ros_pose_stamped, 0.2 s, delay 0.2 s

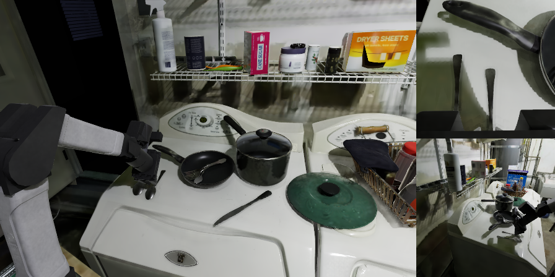R 396 108 28, 56 21 -80, 35 -94 0, 20. Camera -14 -373 542, 74 44 -50, 49 -87 -5
pose: {position: {x: 0.3955, y: 0.1083, z: 0.0277}, orientation: {x: -0.934, y: -0.166, z: -0.310, w: 0.058}}
gripper: {position: 0.0198}

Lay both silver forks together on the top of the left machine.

pose: {position: {x: 0.4211, y: 0.0833, z: 0.0781}, orientation: {x: -0.943, y: -0.089, z: -0.318, w: 0.035}}
gripper: {position: 0.0215}
